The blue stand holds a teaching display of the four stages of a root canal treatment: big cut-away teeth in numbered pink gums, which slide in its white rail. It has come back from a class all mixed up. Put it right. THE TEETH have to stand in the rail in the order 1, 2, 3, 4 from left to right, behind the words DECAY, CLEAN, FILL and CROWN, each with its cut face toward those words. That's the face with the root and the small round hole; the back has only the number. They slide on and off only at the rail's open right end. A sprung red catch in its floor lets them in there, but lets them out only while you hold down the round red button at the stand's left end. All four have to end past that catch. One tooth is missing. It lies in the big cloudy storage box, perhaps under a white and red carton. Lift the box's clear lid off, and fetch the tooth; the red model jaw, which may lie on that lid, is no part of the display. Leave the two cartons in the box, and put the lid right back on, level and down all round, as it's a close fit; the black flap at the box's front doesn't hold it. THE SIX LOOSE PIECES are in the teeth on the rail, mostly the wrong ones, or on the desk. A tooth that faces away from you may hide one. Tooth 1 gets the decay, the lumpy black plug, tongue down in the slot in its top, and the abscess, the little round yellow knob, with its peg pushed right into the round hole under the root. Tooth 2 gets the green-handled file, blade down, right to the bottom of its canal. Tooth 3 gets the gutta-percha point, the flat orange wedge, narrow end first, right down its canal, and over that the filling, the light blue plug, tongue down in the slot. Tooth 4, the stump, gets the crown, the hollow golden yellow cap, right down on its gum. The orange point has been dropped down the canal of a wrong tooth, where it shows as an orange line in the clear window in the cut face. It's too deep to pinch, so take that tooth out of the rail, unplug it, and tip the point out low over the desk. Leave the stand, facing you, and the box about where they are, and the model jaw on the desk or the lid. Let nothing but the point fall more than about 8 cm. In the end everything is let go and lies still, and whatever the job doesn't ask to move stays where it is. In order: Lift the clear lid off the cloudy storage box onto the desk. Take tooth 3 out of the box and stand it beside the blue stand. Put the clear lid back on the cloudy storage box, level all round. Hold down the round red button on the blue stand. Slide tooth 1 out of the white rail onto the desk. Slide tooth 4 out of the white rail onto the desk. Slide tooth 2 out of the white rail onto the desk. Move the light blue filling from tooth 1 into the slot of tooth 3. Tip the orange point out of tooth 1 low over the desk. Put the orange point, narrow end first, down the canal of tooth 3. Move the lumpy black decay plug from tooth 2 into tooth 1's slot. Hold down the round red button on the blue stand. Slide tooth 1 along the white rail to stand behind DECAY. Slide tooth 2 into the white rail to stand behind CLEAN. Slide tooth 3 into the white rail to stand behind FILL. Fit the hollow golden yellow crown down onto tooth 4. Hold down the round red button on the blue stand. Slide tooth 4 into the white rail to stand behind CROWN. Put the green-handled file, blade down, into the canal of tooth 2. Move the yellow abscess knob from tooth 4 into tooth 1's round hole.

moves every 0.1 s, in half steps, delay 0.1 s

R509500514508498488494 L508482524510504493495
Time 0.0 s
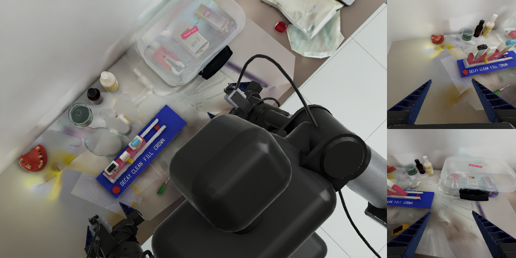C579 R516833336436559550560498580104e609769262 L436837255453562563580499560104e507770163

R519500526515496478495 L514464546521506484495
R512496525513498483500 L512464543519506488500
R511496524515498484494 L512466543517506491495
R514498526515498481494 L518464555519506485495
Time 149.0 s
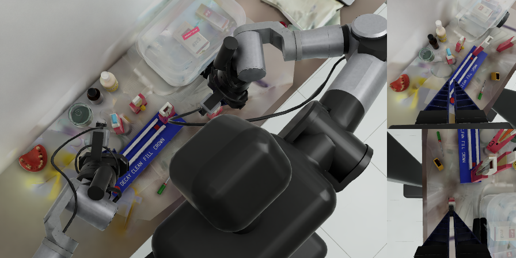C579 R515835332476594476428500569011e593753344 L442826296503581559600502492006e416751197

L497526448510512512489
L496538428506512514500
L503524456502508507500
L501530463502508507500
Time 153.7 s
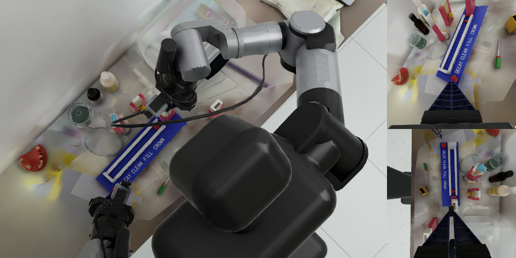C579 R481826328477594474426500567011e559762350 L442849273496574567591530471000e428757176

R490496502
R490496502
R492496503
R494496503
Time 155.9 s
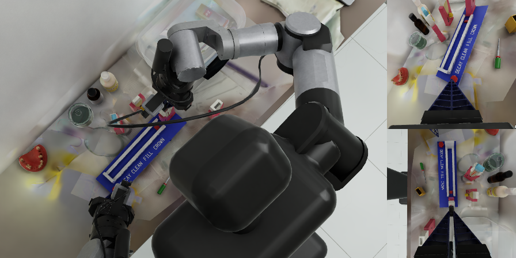C579 R479828329477594475426500567011e558763350 L442849273496574567591530471000e428757176

R500506497
R500504497
R501502499
R501502499
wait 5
R501504499
R500510500
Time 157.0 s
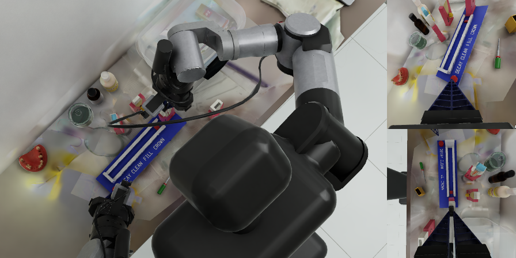C579 R479829328477594474426500567011e558763349 L442849273496574567591530471000e428757176

R500512500
R500508500
R500502500501498499514
R499500499501498499511
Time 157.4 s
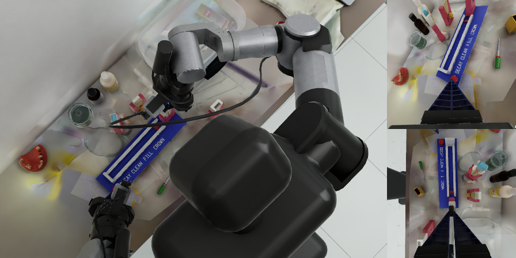C579 R479831328477594474426500567013e558764349 L442849273496574567591530471000e428757176

R499498499500500500507
hold
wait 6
R516502523512500490500 L497522500
R533502544523500481500 L494544500
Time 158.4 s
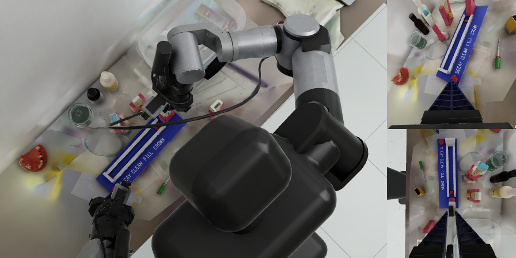C579 R481831330480595477426501567021e557764349 L441850273497574568591530471000e428758176

R521528533518498487494 L497540497
R508558515508498494494 L500524494
R506548503 L501510499
R504550498500500497493 L500510497
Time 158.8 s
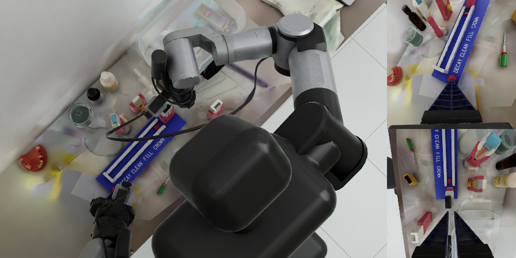C579 R484839335487598486426500567015e555765348 L441856273496574567591530472000e430762177

R499562499500500500493 L500514497
R504562493 L500514497
R498550493 L500510497
R493546490 L500506497
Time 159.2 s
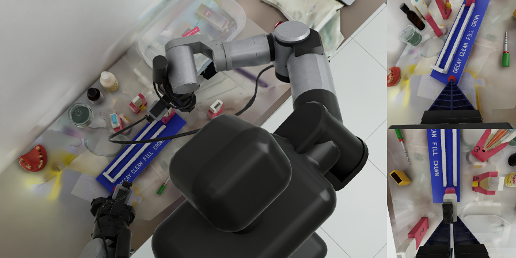C579 R483850335487598486426499567007e554769346 L441857274497573568591531472000e430763177

R487528482 L500506494
R484510477497500500500 L500506494
R468500464 L500506494
R457500455499500501500 L500506494
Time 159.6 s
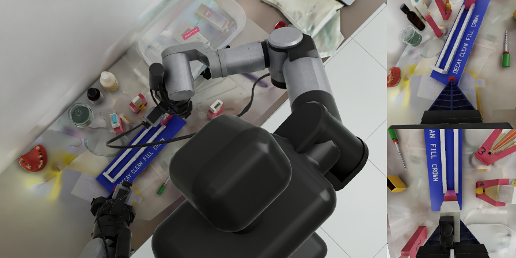C579 R480853330487598485426500567007e550772343 L441857274497573568591531471000e430763177

R450500445497498503500 L500506494
R453500448 L500506494
R463500460 L500506494
R462500459499498501500 L500506494
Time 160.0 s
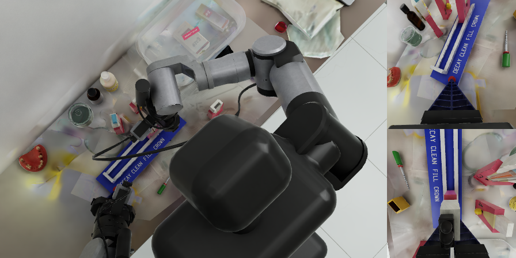C579 R469853319485597483426500567007e541774338 L441857274497573568591531471000e430763177

R456500454 L500506494
R460500458 L500506494
R463500460499500501500e465512470 L500506494
R457502455e461512466 L500506494
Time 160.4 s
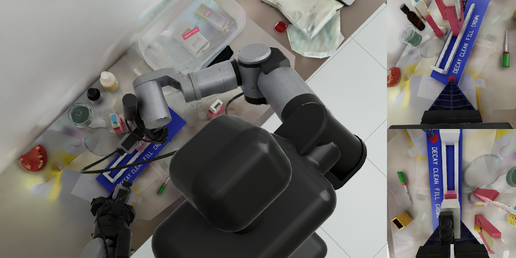C579 R462853312485597483425500567007e534775334 L441857274497573568591531471000e430763177

R463500455 L500506494
R463500460499500501500 L500506494
R459500459 L500506494
R460498458 L500506494
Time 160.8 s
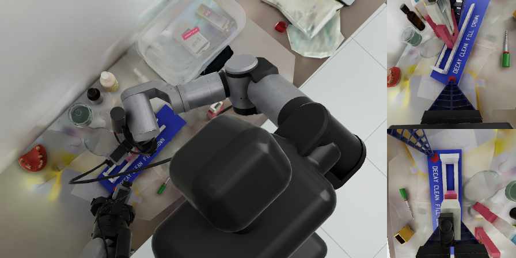C579 R454853302484597481426501567007e527776328 L441857274497573568591531471000e430763177

R468500467 L500506494
R474500473 L500506494
R478500480500498503500e477484495 L500506494
R482500484e482482502 L500506494
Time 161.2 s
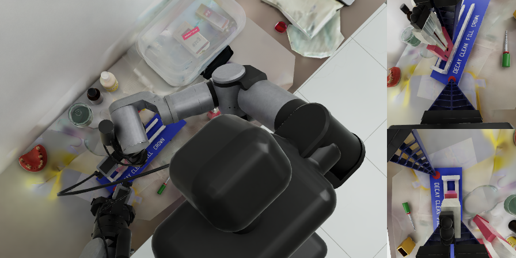C579 R449853295483597481426500567007e520775323 L441857274497573568591531471000e430763177

R487500491 L500506494
R488500489 L500506494
R488500489 L500506494
R491500492 L500506494
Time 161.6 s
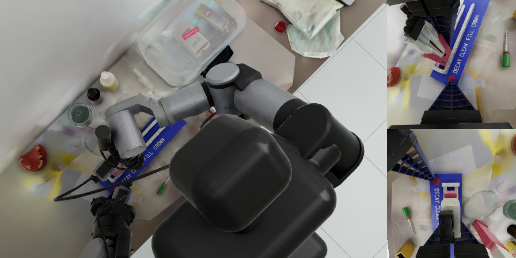C579 R447853293483597481425500567007e518773323 L441857274497573568591531471000e430763177

R491498492e487484505 L500506494
R490498490e485482505 L500506494
R490500496 L500506494
R496502496 L500506494
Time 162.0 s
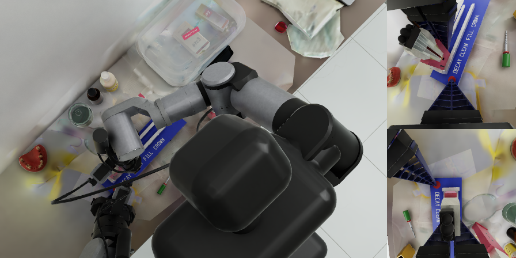C579 R445853292483597481425500567007e516771323 L441857274497573568591531471000e430763177

R497500497 L500506494
R497498497 L500506494
R497498497 L500506494
R497498497 L500506494
R497498497 L500506494
R497498497 L500506494
R497498497 L500506494
R497500497 L500506494
L500506494
